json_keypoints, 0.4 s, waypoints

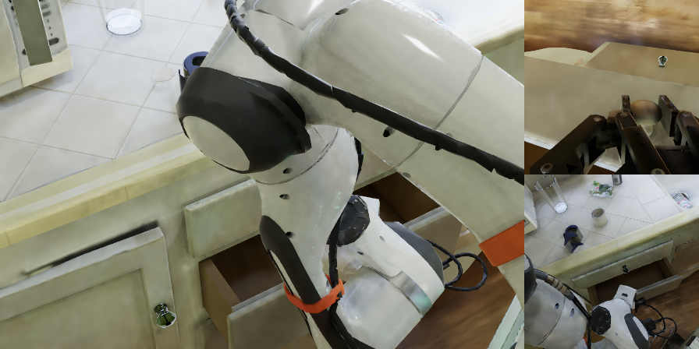R 302 -212 -266, 4 -39 -92, 41 85 -34, 32. Camera 40 468 757, 37 -57 -73, -84 -55 0
{"arm": {"points": [296.7, -165.4, -155.7, 291.4, -233.8, -257.5, 312.6, -189.8, -275.0]}}

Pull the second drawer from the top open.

{"arm": {"points": [254.4, -142.6, -155.1, 243.1, -193.8, -263.6, 251.7, -176.6, -270.6]}}
